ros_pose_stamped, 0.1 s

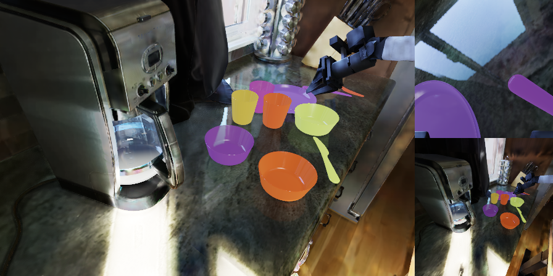R 517 -291 24, 77 -1 -64, -43 -75 -50, 26. Camera 271 548 411, 52 -60 -60, -75 -66 2
pose: {position: {x: 0.5167, y: -0.2905, z: 0.0239}, orientation: {x: -0.846, y: 0.322, z: -0.399, w: 0.143}}
gripper: {position: 0.0259}

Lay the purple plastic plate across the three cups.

pose: {position: {x: 0.5171, y: -0.2914, z: 0.0280}, orientation: {x: -0.846, y: 0.321, z: -0.402, w: 0.143}}
gripper: {position: 0.0262}
